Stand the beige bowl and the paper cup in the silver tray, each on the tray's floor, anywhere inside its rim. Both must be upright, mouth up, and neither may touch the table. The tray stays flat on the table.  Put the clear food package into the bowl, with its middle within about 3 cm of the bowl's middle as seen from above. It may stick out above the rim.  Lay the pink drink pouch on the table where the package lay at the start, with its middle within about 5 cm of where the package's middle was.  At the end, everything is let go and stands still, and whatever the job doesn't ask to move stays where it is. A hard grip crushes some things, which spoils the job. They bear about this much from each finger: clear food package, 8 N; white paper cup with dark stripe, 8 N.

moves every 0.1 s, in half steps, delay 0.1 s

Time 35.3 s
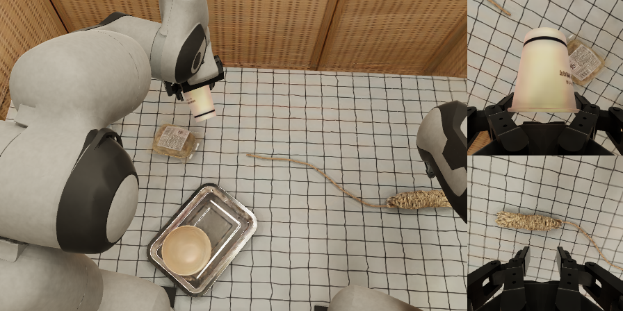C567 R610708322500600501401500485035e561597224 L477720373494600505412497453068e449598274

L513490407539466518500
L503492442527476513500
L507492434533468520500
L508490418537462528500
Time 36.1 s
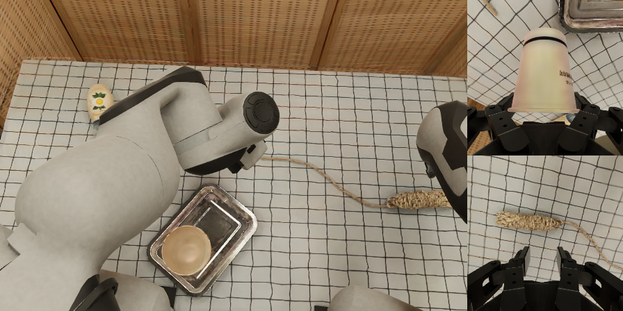C567 R610708322500600501401500485035e561597224 L481721341456585529442497419068e452596249

L506478380537452550500
L510494381531454551500
L520510381524452549500
L531552394512458539500
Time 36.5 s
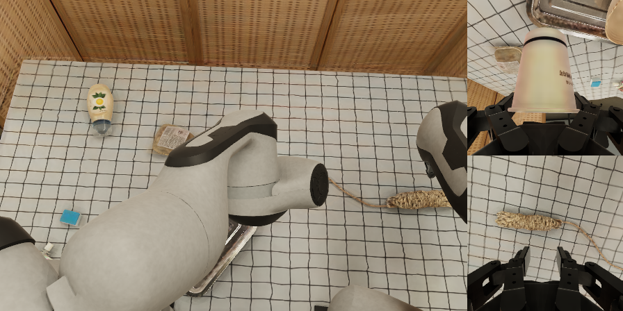C567 R610708322500600501401500485035e561597224 L478718324431565531461502408067e456597246

L536590408501462530500
L533610442495472518500
L527614473491482512500
L522598491490488506500
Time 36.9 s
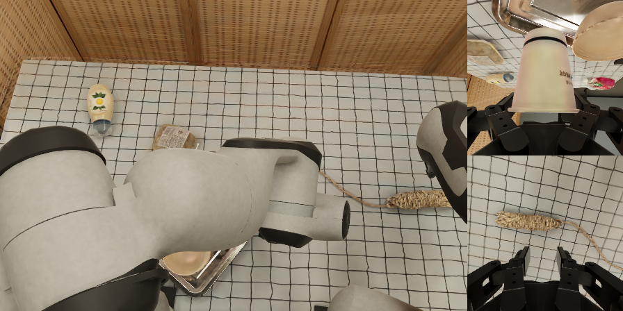C567 R610708322500600501401500485035e561597224 L480729309417551522476504403067e464600271

L518578503492492504500
L518554509496496504500
L519536511
L519524511
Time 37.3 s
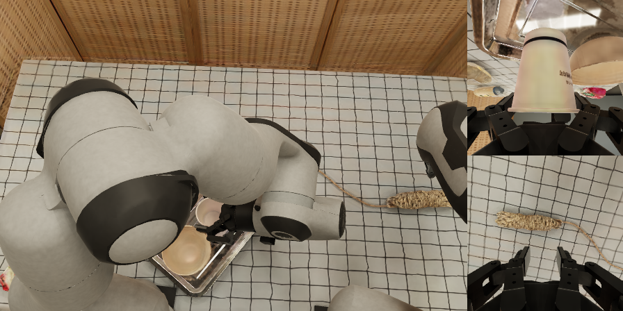C567 R610708322500600501401500485035e561597224 L480739308416552517480501402067e468606287

L517516511
L517514511
L515514511
L515514511
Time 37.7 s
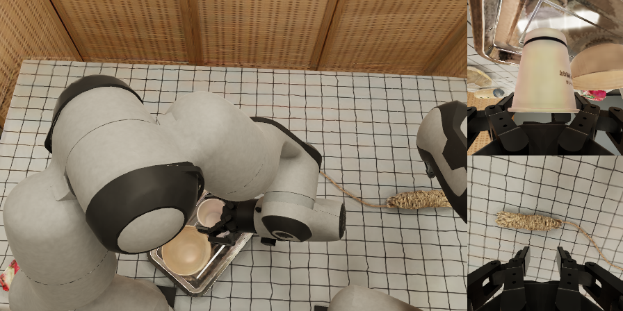C567 R610708322500600501401500485035e561597224 L481741308416551518480501402067e469608289

L513512511
L513512511
L513510511
L515510511
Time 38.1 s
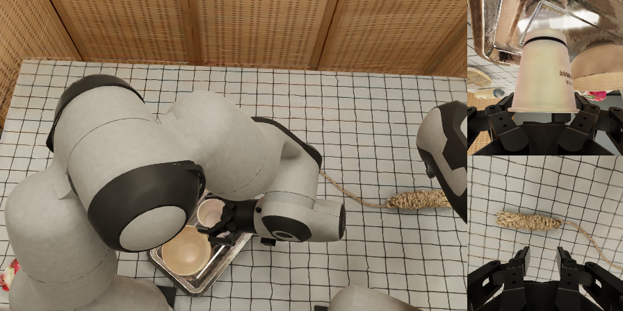C567 R610708322500600501401500485035e561597224 L481741308416551518480501402067e470608290

L512508509
L508508504
L504504502
hold
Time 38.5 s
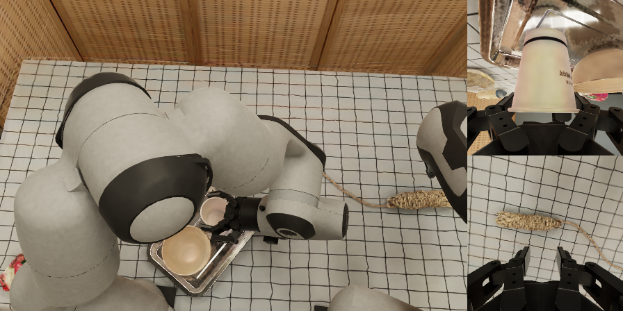C567 R610708322500600501401500485035e561597224 L483743309415550518480500402067e471610292

hold
L498496502
L498496502
L498496502
L498496500
L498496500
L498496500
L498496500
L498496500502502498518
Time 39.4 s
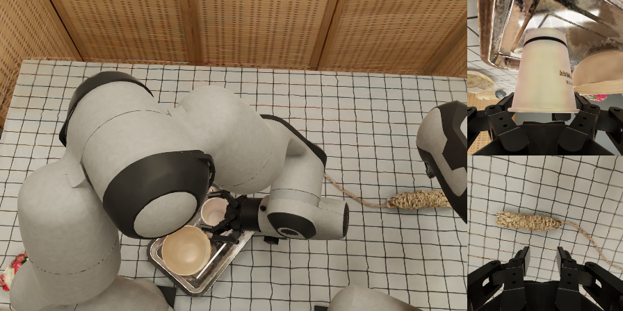C567 R610708322500600500401500485035e561597224 L483743309415550518480500402067e472611293

L498496500502502498518
L498496500500502500517
L498498498500502500506
hold
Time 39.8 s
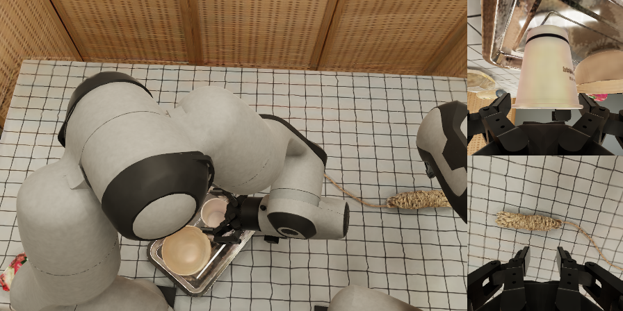C567 R610708322500600501401500485035e561597224 L483742310415550518480501402085e471610292

hold
hold
hold
hold
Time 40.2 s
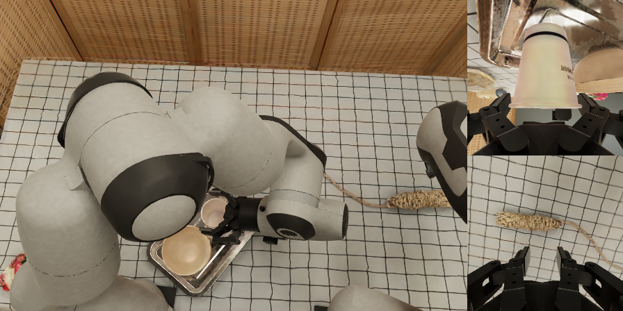C567 R610708322500600501401500485035e561597224 L482742309415550518479501402085e471610292

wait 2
L512494499
L524488497
L556468489
L585448484
L596422503495498488500
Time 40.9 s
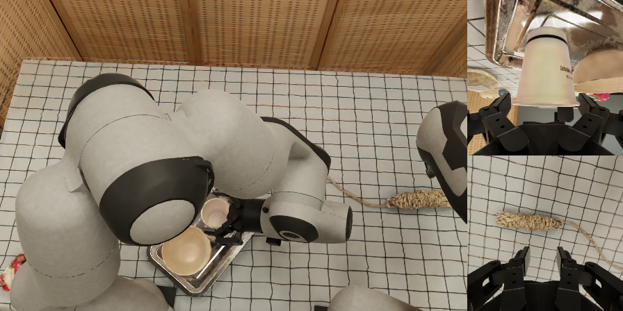C567 R610708322500600501401500485035e561597224 L487740309416551521477502403085e471609289

L593406525491500476500
L544418574486500465500
L492438615484502457500
L445464641482500453500
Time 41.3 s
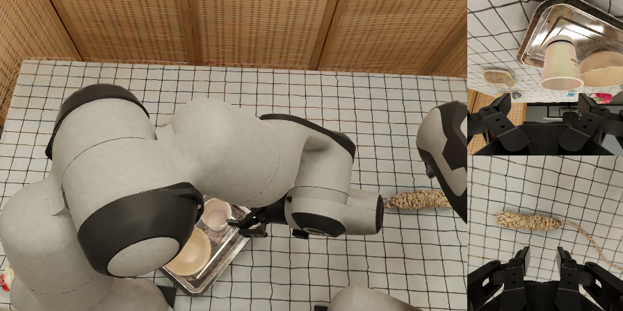C567 R610708322500600501401500485035e561597224 L499731314424561522473502404085e469605282

L413484646482500453500
L399496639482500451500
L400502627481502449500
L406518615482502451500
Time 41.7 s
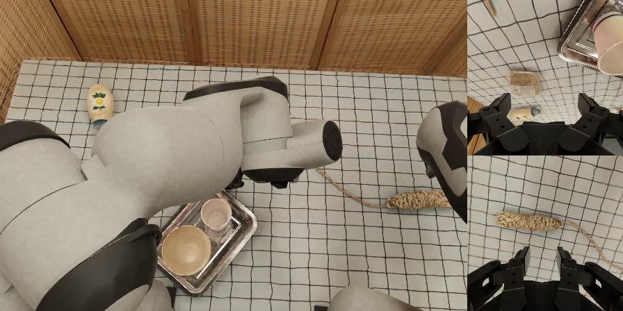C567 R610708322500600501401500485035e561597224 L488727341446582518470501405085e458598268

L409532607482502451500
L426566578484500463500
L443596553485498473500
L463610526487498483500
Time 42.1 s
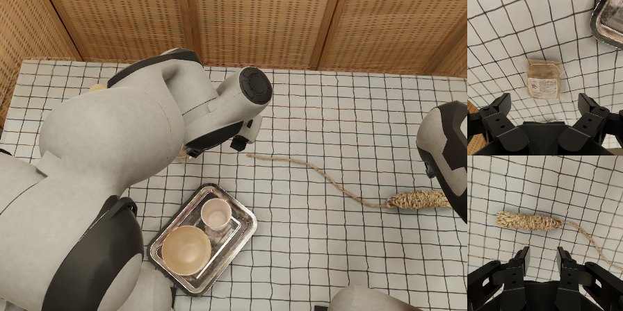C567 R610708322500600501401500485035e561597224 L475730355462591516468503405085e453597268

L481614515489498489500
L490596508492496492500
L493574510494494494500
L495546514496492496500
